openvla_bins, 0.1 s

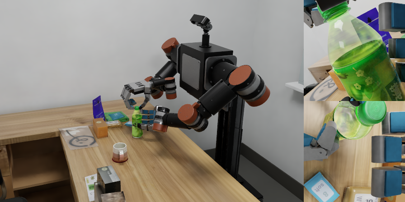R -97 44 1984, -1 94 34, 99 5 -13, 9, tips -98 -69 134, -94 -103 131, -56 -98 107, -31 -113 103. L -81 135 2017, -100 2 -3, -4 -35 94, 37, tips -101 59 139, -109 131 141, -73 132 134, -33 120 109. Camera 914, 0 -94 -34

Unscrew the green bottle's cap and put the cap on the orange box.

128 128 127 128 115 123 15 128 128 128 128 128 128 128 128 128 128 128 128 128 127 128 128 128 128 58 127 128 128 128 128 128 129 127 128 128 128 128
